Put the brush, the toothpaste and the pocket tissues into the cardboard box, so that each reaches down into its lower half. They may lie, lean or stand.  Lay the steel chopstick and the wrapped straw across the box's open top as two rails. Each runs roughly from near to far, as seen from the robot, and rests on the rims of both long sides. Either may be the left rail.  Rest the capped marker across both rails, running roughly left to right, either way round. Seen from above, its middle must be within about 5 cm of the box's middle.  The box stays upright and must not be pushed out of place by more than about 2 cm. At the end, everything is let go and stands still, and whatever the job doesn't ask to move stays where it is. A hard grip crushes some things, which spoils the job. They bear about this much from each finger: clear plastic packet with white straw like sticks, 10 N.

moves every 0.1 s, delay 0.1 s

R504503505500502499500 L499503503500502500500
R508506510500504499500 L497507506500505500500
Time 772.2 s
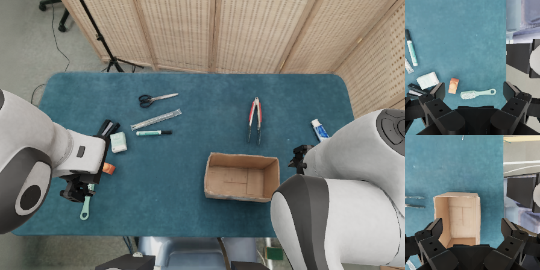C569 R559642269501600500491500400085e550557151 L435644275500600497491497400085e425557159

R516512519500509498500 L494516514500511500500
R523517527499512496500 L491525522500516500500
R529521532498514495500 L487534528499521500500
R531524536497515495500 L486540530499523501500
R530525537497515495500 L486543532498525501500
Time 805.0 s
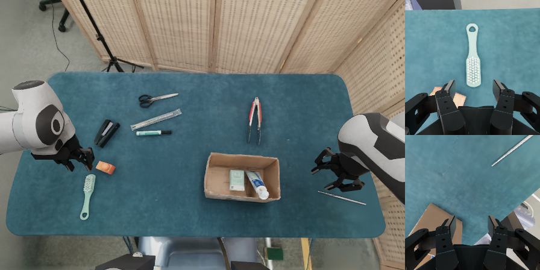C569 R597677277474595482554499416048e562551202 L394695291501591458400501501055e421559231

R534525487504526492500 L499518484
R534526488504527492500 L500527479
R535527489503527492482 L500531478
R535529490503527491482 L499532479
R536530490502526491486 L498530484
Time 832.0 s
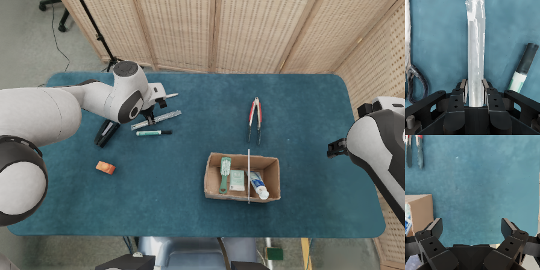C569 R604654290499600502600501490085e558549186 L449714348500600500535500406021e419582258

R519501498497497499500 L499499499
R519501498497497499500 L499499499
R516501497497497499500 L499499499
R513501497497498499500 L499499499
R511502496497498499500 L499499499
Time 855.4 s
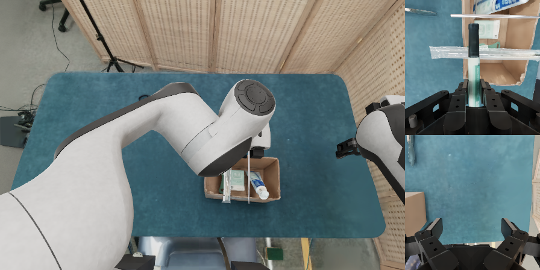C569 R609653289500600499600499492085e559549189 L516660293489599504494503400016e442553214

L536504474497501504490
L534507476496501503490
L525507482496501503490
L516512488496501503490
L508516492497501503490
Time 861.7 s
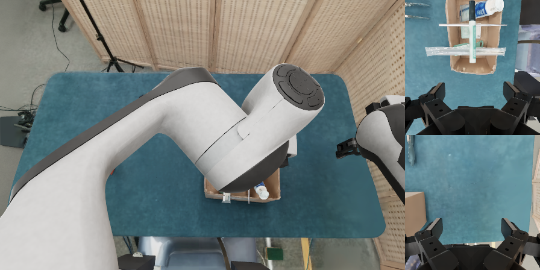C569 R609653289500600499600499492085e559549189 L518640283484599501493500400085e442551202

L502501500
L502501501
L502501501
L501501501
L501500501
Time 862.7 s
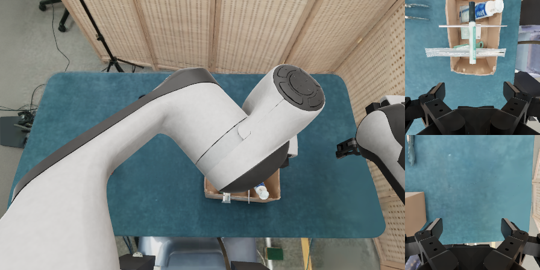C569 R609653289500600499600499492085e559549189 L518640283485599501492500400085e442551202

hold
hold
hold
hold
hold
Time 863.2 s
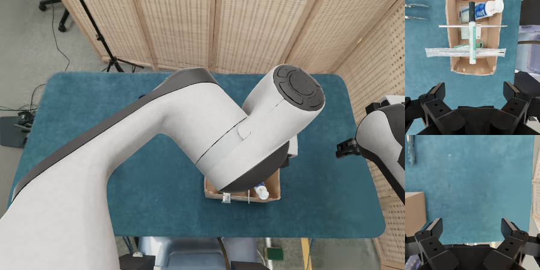C569 R609653289500600499600499492085e559549189 L518640283485599501492500400085e442551202

done
